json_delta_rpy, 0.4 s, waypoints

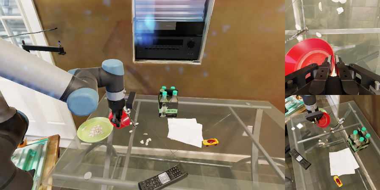R 430 105 101, -1 5 -100, -50 -86 -4, 7. Camera 342 -405 549, 33 80 -50, 92 -39 -1

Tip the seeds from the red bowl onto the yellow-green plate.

{"arm": {"position": {"x": 30.1, "y": -8.4, "z": -2.6}, "rotation": {"roll": -2.5, "pitch": -10.2, "yaw": 0.4}, "grip": 0.00}}
